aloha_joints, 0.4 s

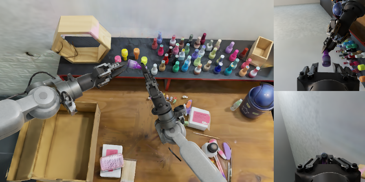R joints -50 63 -8 89 100 19 -48, 541 -24 406, 59 43 68, 75 0 -66, 16. L joints 135 25 -87 -116 14 -2 -10, 527 43 420, 55 -81 -18, 0 22 -98, 42. Camera 109 -12 1076, 44 1 -90, 2 -100 0
[2.362, 0.442, -1.520, -2.024, 0.246, -0.042, -0.175, 0.47, -0.879, 1.103, -0.140, 1.548, 1.751, 0.339, -0.841, 0.18]

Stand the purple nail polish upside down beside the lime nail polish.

[2.375, 0.472, -1.526, -2.009, 0.238, -0.026, -0.181, 0.47, -0.880, 1.106, -0.151, 1.563, 1.745, 0.352, -0.826, 0.00]
